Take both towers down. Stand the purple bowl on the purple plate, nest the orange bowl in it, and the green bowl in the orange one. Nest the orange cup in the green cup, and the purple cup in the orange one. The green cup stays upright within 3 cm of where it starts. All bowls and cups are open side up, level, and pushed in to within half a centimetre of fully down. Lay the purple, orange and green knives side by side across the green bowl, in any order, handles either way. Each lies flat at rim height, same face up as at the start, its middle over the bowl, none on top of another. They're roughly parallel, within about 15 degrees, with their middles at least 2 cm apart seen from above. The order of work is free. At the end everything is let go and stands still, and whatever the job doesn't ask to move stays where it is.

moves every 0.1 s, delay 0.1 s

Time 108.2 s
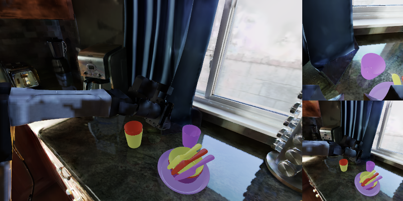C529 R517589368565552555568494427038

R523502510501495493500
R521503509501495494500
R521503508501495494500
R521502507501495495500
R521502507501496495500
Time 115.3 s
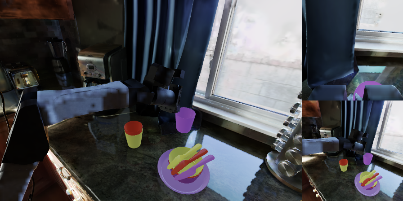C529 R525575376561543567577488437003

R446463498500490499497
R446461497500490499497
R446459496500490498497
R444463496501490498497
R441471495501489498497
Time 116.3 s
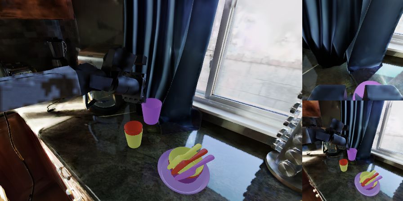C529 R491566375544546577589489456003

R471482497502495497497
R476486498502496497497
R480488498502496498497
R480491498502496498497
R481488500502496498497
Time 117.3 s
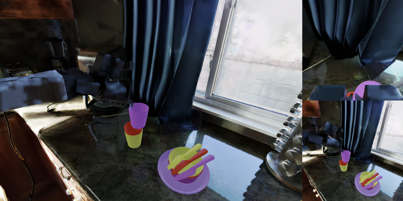C529 R481572374537550578592491462003

R489479500504498496497
R491477500505498496497
R491476500505498495497
R491476500505498495497
R492476500505499495497
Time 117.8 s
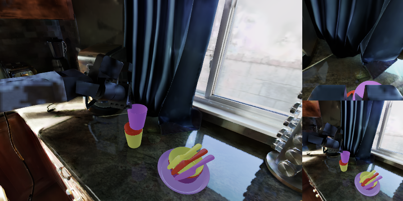C529 R479572374536551578593491463003

R493478501504499496497
R496486501503499497497
R499495501
hold
hold
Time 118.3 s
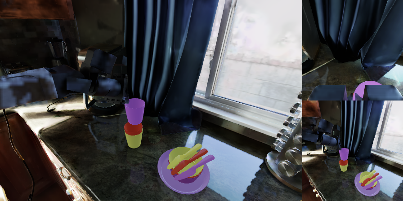C529 R477567374537546581593489464003

hold
R497507503
R492513506
R492524506
R494532504
R500533500
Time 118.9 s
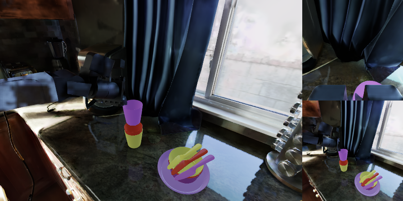C529 R474573377534547582594489467003

R504530499501503500497
R504516499502503499497
R505511500502503498497
R505509500503503498497
R504513499502503498497
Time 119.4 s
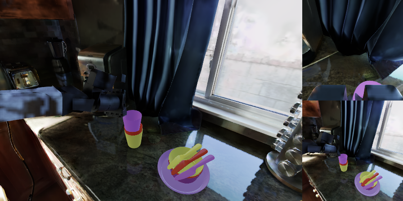C529 R474582377534547581594490467003

R502513498
R502510498
R503508499
R502509498
R501511498
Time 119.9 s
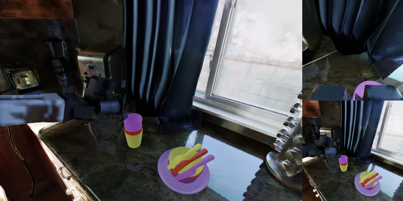C529 R474587377535546582593489466003

R501512498
R501512498
R501511498
R501508498
R501506498
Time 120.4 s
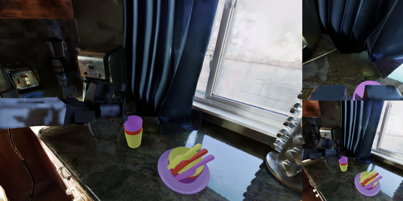C529 R475589377536545582593488466003

R501505498
R501506498
R501506498
R500506498
R500505498499501501521
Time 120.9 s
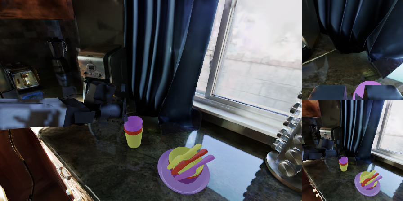C529 R475590376536545582593489465003

R500503499499501501521
R500501500500501501519
hold
hold
hold
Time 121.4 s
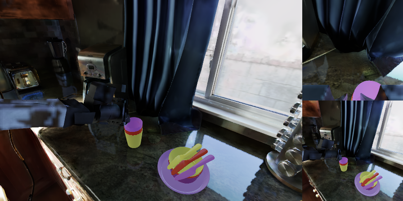C529 R475590376537545581593489464025

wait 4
R498488499500499499500
R497476499501499498500
R494461496
R492446494503500497500
R489438482503500497515
R485440470501500498515
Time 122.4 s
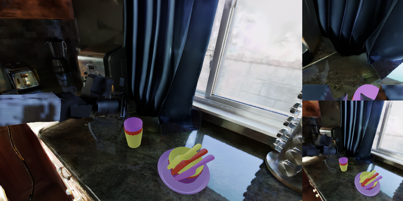C529 R473578376538542583593488464031

R486461470498500501518
R490482475496500503508
R494499482494499505506
R495507485493499506500
R496501486495498504500
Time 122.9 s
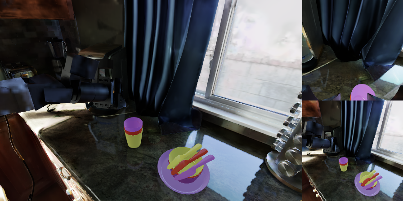C529 R470568368539543582592488463049

R497495488497498502500
R498494491498498501500
R498493494
R498492495
R499492496
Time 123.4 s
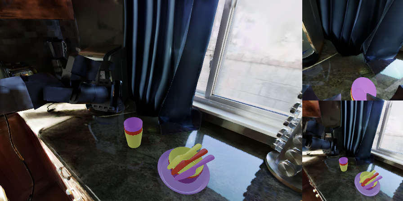C529 R469569366537546580592489463049

R499492496
R500493497
R499495498
R499498499
hold
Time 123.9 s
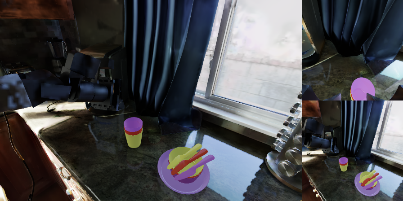C529 R469567366536546581593489465049

hold
hold
hold
hold
hold
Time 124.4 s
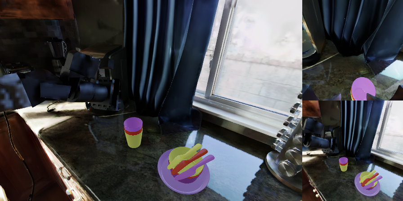C529 R469567366536546581593489465049

hold
hold
hold
hold
hold
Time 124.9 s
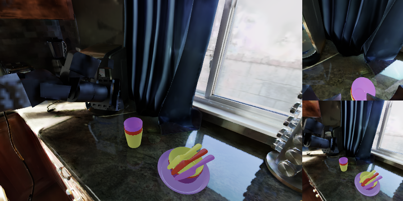C529 R469567366536546581593489465049

hold
hold
hold
hold
hold
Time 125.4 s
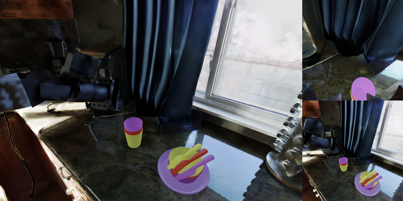C529 R469567366536546581593489465049

done
